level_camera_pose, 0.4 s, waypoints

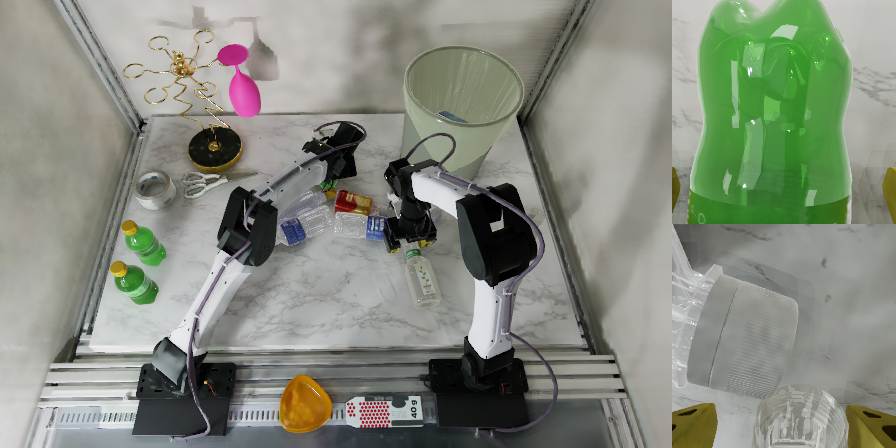R 171 923 468, 3 99 -14, 97 0 23, 58. L -31 921 707, -11 81 57, 98 -1 21, 90. Camera 951, 0 87 50, 100 1 0
R543731367503599486597500523058 L492730427489581557598499521090

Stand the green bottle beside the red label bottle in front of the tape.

R545731362506597474598500522059 L493729426489582557598499520090
